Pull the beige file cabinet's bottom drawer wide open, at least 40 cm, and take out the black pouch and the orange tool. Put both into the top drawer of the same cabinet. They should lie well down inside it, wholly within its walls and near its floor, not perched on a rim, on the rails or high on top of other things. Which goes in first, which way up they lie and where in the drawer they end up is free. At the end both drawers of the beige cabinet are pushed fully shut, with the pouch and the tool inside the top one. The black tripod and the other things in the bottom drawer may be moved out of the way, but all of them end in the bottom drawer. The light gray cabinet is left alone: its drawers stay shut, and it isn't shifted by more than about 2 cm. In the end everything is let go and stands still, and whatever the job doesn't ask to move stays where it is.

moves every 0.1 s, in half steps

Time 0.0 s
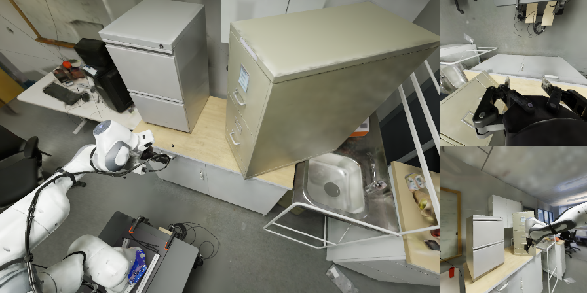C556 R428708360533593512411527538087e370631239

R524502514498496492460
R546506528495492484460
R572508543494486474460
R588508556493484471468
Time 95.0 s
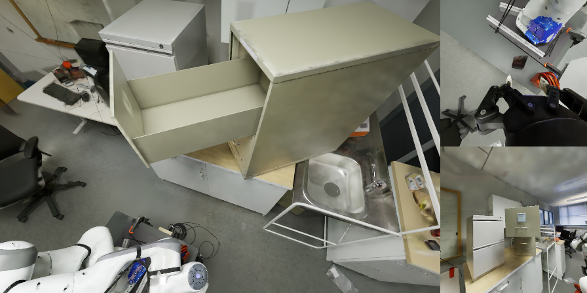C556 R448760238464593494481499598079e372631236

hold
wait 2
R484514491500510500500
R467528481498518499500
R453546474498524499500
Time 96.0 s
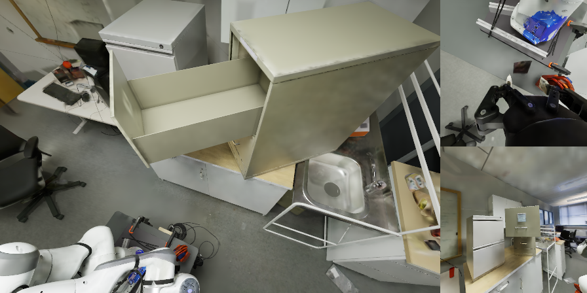C556 R440770234464593500496499600079e373631236

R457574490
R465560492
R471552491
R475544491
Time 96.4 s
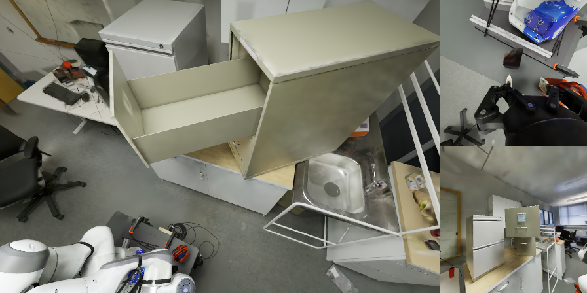C556 R436779234464593500497499600079e377631238

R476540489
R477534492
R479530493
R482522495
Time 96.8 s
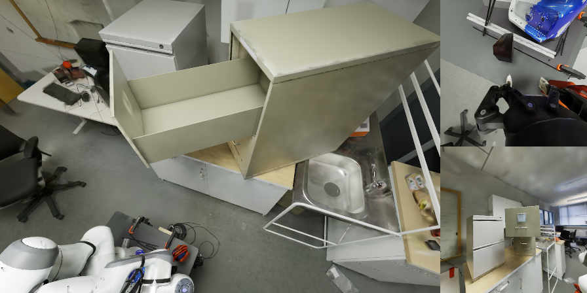C556 R435783233464593499498500600079e381630239

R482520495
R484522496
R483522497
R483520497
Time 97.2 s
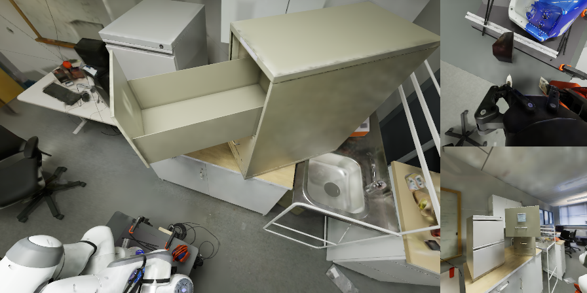C556 R434785232464593499499500600079e384630240

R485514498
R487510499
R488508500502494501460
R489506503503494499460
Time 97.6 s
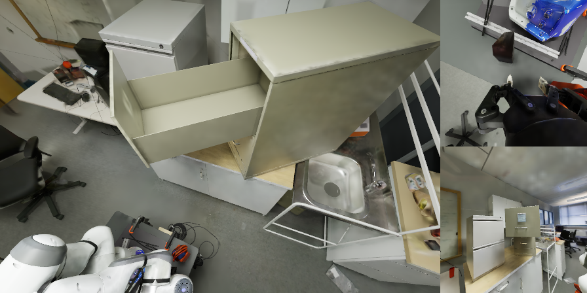C556 R433786232464593499499501600071e385630241

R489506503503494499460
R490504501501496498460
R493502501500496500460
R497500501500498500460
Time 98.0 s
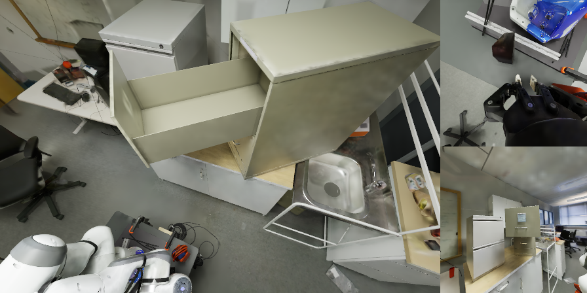C556 R432787232464593498497501600030e385630241

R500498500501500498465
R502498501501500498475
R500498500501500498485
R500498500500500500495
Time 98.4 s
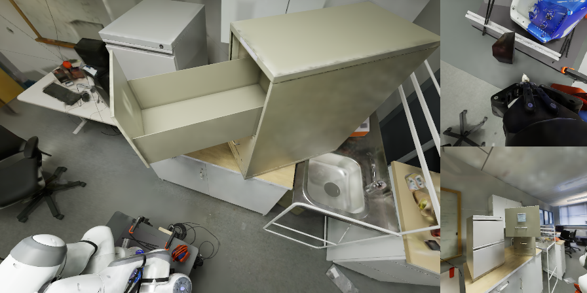C556 R432787232464593498496501600000e385630241

hold
hold
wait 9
R495496484501504503540
R493492468501510503540
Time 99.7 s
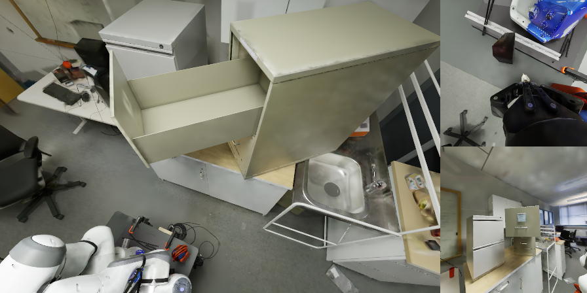C556 R432787232464593499497500600008e384630240

R490488453502514505540
R491486442502516505540
R492484436502516505540
R493484434501516507540
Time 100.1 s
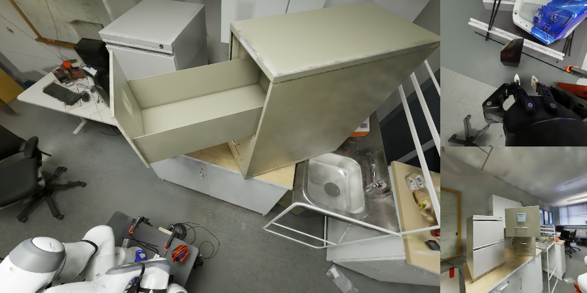C556 R430786225463593502505500600046e383630240

R490486440501514507538
R487488442500514509529
R476494452498512508519
R467498461498510508509
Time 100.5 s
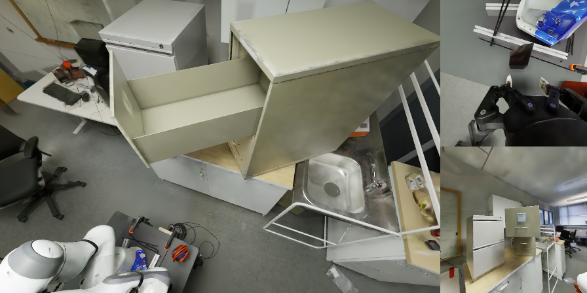C556 R428784218462592506512499599079e382630239

R456504473499506506500
R450508483499504506500
R458508493
R462506502
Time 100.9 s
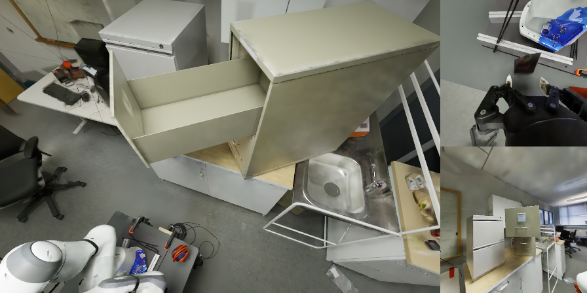C556 R421785215459591506514500599079e380630238

R470504504
R472504505
R476504505
R479504504
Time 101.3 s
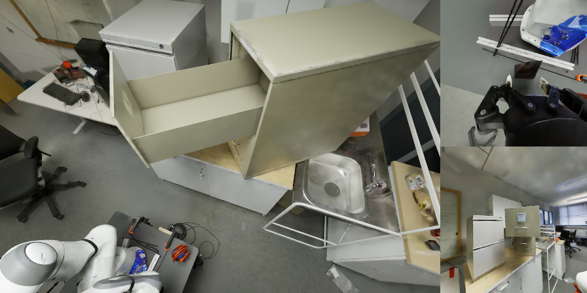C556 R417786216459591506513499599079e377631238

R482504504
R482504504
R482504504e469506490
R486504504e474506490
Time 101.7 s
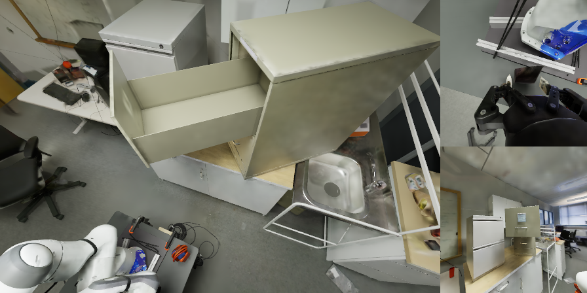C556 R414787216459591506512499599079e375631238

R494502503498506499500
R500500504
hold
hold
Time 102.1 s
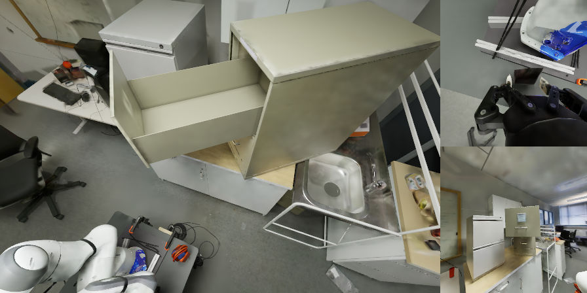C556 R413787216460591506513499599079e372631237

hold
hold
hold
hold
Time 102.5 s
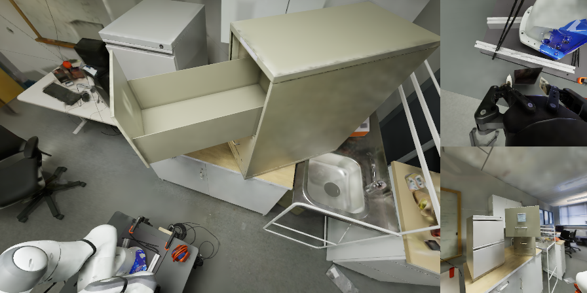C556 R413787217460591506515500599079e372631237

hold
hold
hold
R502498497500500500460
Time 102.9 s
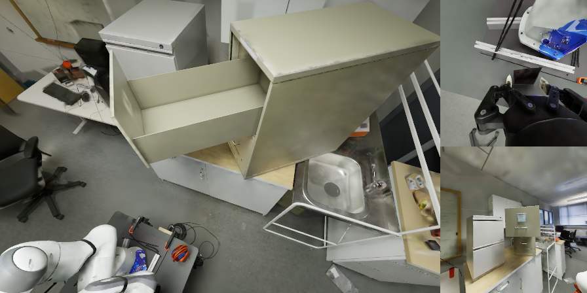C556 R413787217459591506515500599078e372631237

R502498497500500500460
R502500497500500500460
R502500497500500500460
R501500498500500500460
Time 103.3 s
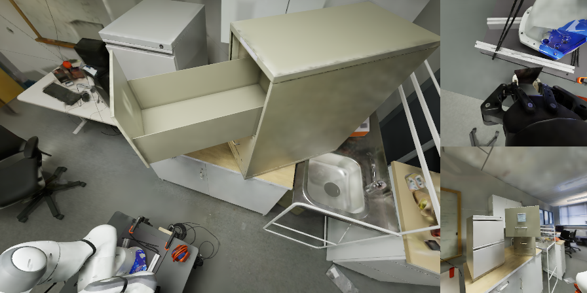C556 R414787217460591506515500599050e372631236

R498502499500500500460
R498502499500498500460
R498502499500498500460
hold
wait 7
